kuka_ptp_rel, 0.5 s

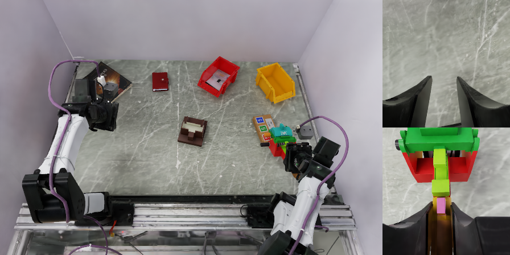R joints -33 37 31 -45 -23 -29, 181 -360 101, 70 3 -72, 6 -100 3, 24. L joints 4 73 60 -45 9 15, 297 303 150, 54 -14 -83, -24 -97 0, 37. Camera -200 28 953, 52 -3 -85, 0 -100 3

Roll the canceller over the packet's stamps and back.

R: PTP_REL {A1 0.20, A2 -0.06, A3 -1.28, A4 0.57, A5 0.83, A6 0.32}
R: GRIP(0.0)
L: GRIP(38.3)
